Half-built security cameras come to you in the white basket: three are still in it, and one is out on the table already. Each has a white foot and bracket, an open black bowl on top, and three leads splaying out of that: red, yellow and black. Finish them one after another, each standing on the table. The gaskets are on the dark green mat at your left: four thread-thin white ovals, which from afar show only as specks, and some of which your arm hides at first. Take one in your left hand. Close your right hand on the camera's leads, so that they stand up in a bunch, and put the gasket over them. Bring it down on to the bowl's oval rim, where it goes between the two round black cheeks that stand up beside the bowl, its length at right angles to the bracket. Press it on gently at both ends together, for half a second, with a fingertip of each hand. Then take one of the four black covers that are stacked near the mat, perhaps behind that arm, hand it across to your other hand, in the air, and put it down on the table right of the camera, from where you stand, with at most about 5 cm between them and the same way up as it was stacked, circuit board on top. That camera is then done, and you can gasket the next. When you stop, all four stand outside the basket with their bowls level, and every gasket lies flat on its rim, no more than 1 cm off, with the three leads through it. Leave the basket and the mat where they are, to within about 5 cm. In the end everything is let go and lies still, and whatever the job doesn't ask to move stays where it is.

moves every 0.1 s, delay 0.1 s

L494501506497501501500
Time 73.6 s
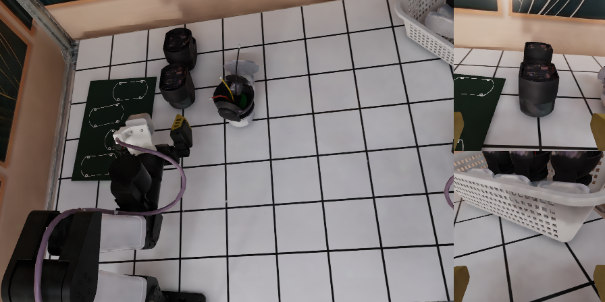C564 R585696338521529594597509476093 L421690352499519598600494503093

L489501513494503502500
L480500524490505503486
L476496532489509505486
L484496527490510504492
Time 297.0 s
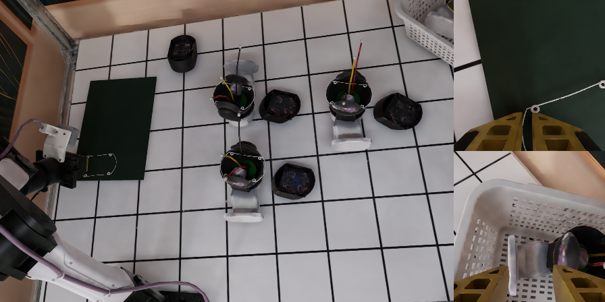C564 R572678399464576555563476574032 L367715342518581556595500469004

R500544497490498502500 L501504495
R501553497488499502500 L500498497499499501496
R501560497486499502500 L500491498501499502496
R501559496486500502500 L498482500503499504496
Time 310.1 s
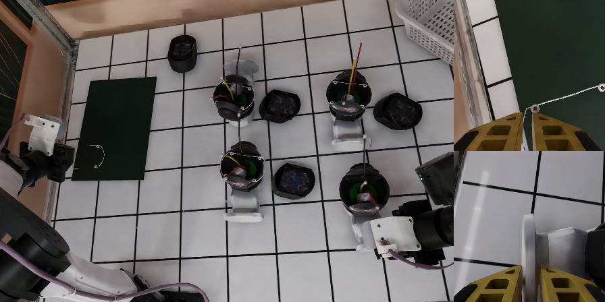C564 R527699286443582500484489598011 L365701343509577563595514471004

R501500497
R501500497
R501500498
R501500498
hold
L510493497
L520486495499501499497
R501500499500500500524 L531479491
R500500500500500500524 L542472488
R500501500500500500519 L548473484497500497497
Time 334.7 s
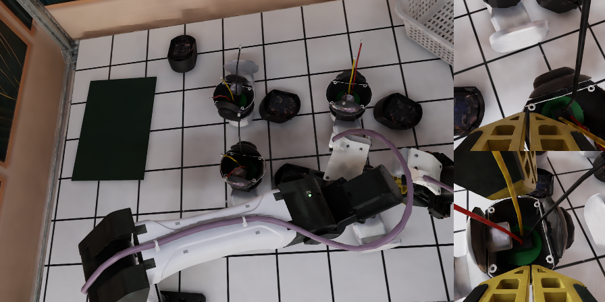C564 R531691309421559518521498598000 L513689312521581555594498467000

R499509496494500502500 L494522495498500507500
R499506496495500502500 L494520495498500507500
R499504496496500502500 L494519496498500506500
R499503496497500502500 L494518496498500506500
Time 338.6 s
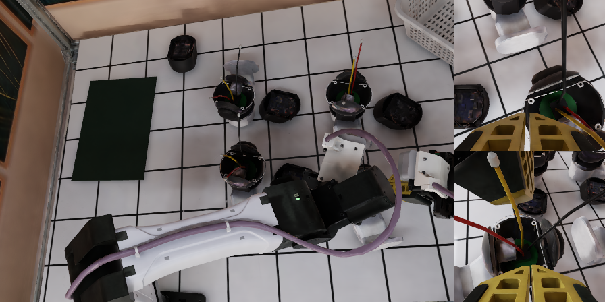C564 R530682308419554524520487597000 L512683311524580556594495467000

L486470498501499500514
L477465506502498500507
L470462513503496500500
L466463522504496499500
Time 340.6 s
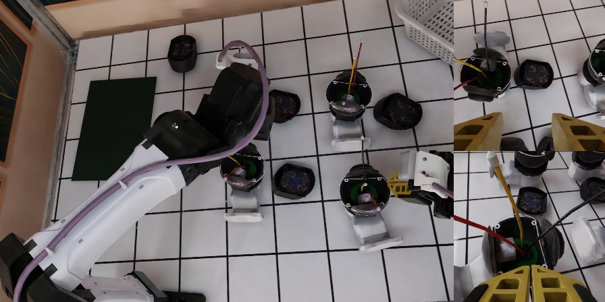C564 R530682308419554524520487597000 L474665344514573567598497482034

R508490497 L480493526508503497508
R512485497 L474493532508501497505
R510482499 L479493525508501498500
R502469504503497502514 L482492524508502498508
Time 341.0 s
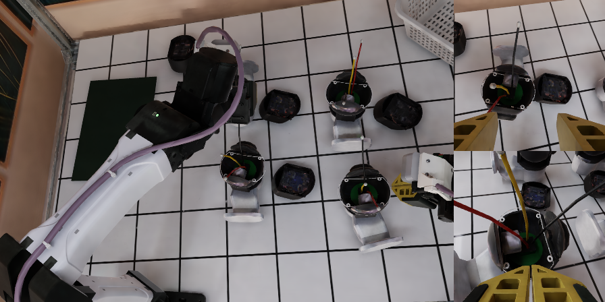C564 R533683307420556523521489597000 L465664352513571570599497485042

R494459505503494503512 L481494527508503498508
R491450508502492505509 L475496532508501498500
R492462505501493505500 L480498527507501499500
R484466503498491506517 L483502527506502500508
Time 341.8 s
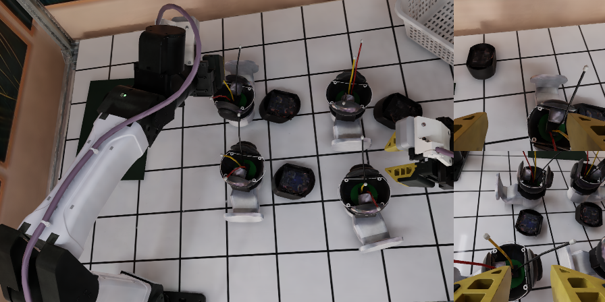C564 R527664313417554514509488599029 L448665367509566574599498490057

R471474511496490507519 L484500532510502499509
R463472517496489507510 L478503537510501499505
R472476514497492507500 L483503531509501499500
R472479514496493507518 L485510528509501499509
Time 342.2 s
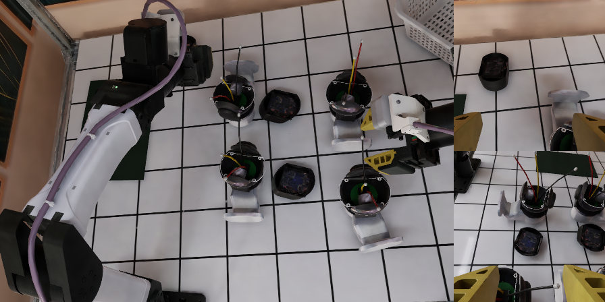C564 R518659318415553504499490600047 L441667374507564576600498492065

R469482516495492507518 L486514528510501500509
R461482520495490507509 L482522530510500500505
R469485515495492506500 L484522524508500500500
R471487514495493506517 L486525521508500500509
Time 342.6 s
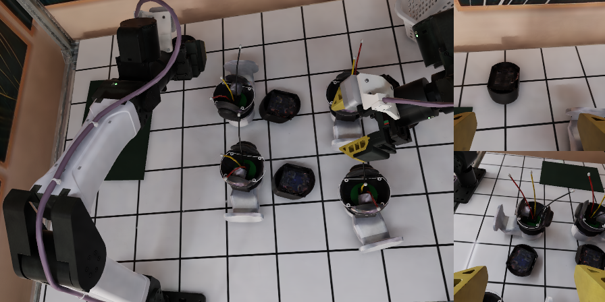C564 R508657324414551496491492599064 L435673382505561579600498495073

R470486515495493506517 L488525520509500500509
R462486520495491507509 L486531522510500500505
R470490514494492506500 L488525518508500500500
R476491510494493506511 L489523516509500500507
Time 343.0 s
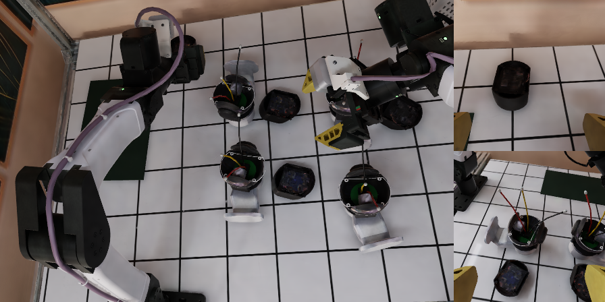C564 R498655331413549488483493598080 L431683386503559581600499497082

R481490507494494505511 L491516516510501500507
R481488507495494505507 L492517515510501500500
R481490505496494505500 L491519512508500501500
R486493502495495505500 L493514509507500501500
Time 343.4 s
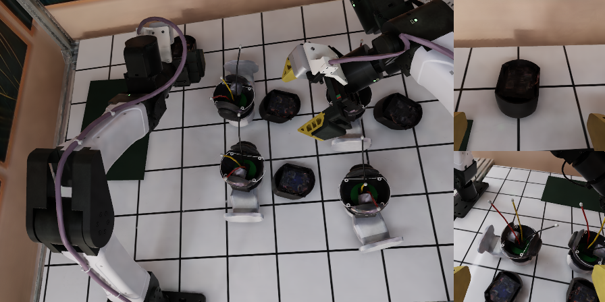C564 R492655335414547483479496598091 L428690390502556583600499499088

R489493501496496504500 L494509508507501501500
R491493501497496504500 L493507507506501501500
R492492500497496504500 L492509506505500501500
R492493500497496505500 L493511504504500501500
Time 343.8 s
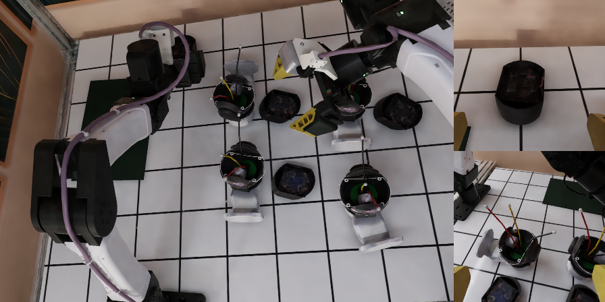C564 R489654336414547480476498597091 L427693392501553585600499499088

R492494500497497505500 L494512503504501501500
R492495500497497505500 L493511503504500501500
R493494500498497504500 L493510502504500501500
R494493500498497504500 L494508501504501501500
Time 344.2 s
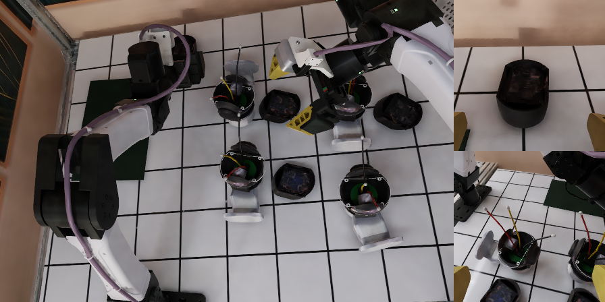C564 R487655337414546478475499597091 L426696393501553585600499500088

R496494499498498504500 L495505500504501501500
R497494498498498504500 L496504500503501501500
R497495498498498504500 L496504500503501501500
R497495498498498504500 L496505499
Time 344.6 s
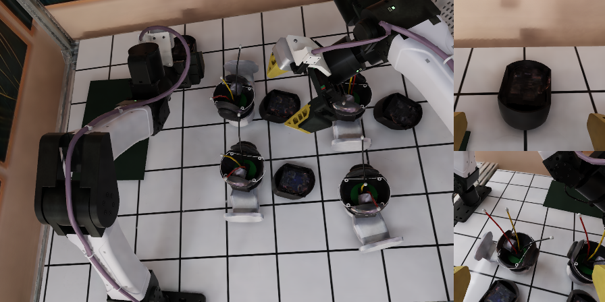C564 R487654337414546478475499597091 L426696394500552586600499500088

R497496498498498504500 L497504499
R498497499499499503500
R499498499 L501497502
L501496502
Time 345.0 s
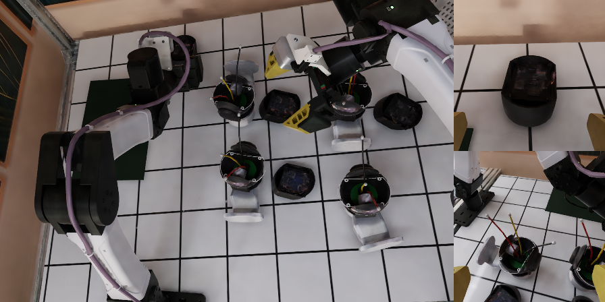C564 R486653336413543476473500596091 L425698393500551586600500500088

hold
hold
hold
hold
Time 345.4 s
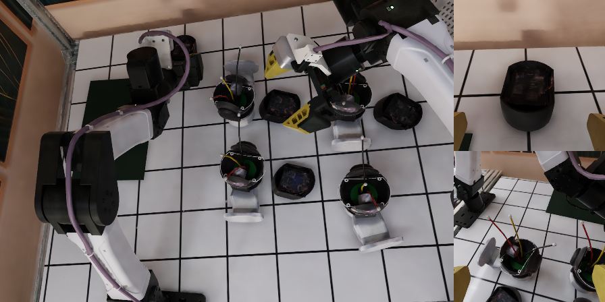C564 R486653336413542476473500596091 L425697394501549587600500499088

L499510500499502499500
L499519501499504500500
L498530505499506500500
L499534507499507500500
L501526508501507500500
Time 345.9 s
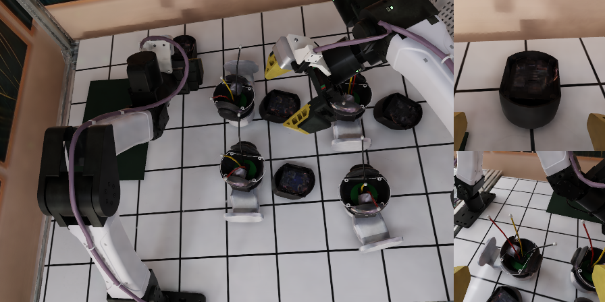C564 R486653336413542475473501596091 L424704394504551586600500496088

L504513513503506500500
L505502518504504500500
L505497521505503500500
R500498500 L504492522505502500500
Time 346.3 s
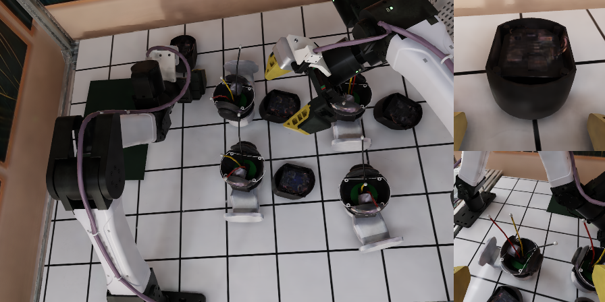C564 R486654336413542475473501596091 L424714395508554584600499491088

L504490520505502500500
L503490518504501500500
L503491518504501500500
L503492517503500500500
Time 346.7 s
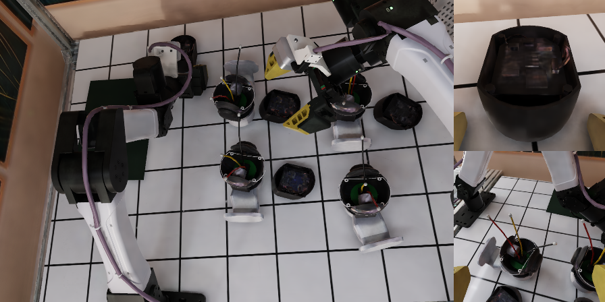C564 R486654336413542475473500596091 L424714399509552585600500490088

L503493517
L503493514
L503493511
L503494508
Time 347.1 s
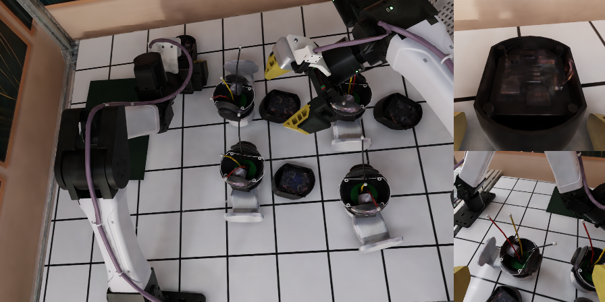C564 R486654336413542475473500596091 L424714402509551586600500490088

L503494507
L503494507
L503494507
L502495505
L501499502
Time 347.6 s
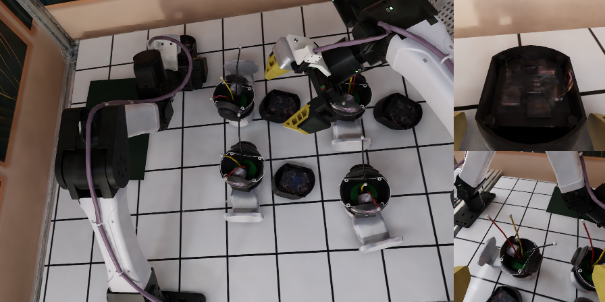C564 R486654336413542475473501596091 L424712404509549587600500490088

L500503499
L500504499
L500504499
L499503499
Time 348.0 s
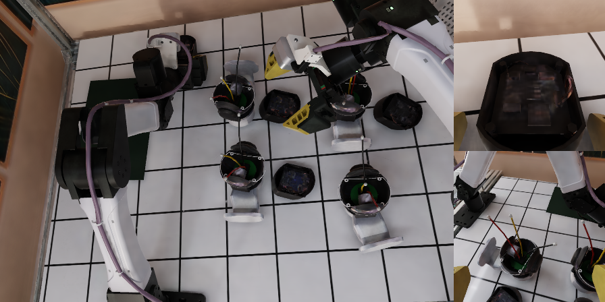C564 R486653336413542475473500596091 L424712404509549587600500490088

hold
hold
hold
hold
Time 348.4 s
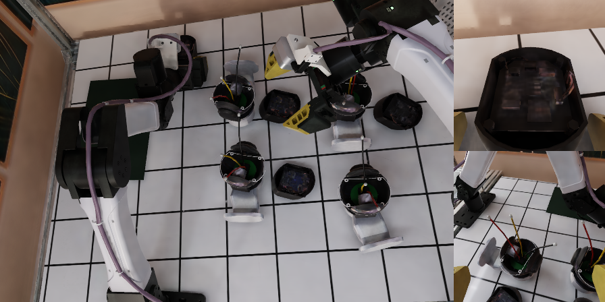C564 R486653336413542476473500596091 L424713404509550586600500490088

hold
L500499500500500499460
L500499500500500499460
L500493501502500499471
L500486502503500500481
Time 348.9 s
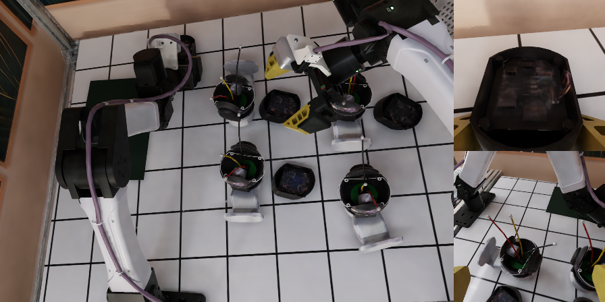C564 R486653336413543476473500596091 L424713404509550586600500490060

L500474504505500500481
L500462505508500499481
L504450491507507499490
L509438476507513499490
L515428461506520499490
